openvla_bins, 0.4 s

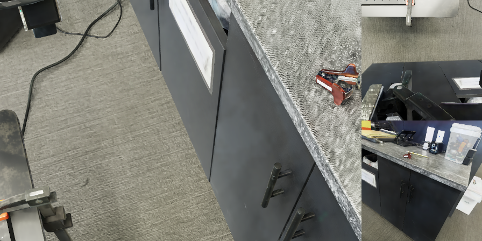R -144 -120 538, -6 48 87, -35 -83 43, 88. Camera 629, 0 -52 -85

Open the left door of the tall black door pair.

162 147 141 107 142 128 255
